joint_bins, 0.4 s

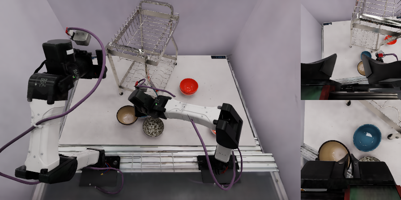R joints 63 105 85 -30 16 44, 238 112 138, 53 43 -74, 32 -90 -29, 8. L joints -9 72 104 -61 -2 -2, 306 260 401, 87 -11 -48, -12 -99 1, 85. Camera -123 24 856, 51 2 -86, 0 -100 -3

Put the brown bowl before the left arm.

138 167 170 128 129 127 0 128 128 128 128 128 128 255
